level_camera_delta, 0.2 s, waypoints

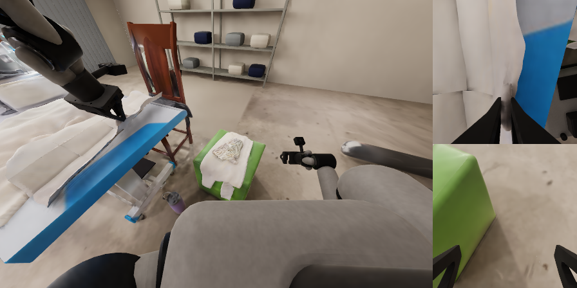R 429 568 439, -1 74 67, 100 1 1, 89. L -285 205 305, 1 95 32, 97 6 -22, 9. Base. Camera 277, 0 72 69, 100 0 0

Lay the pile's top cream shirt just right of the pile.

R500500500 L511511498501502499491 B500500500
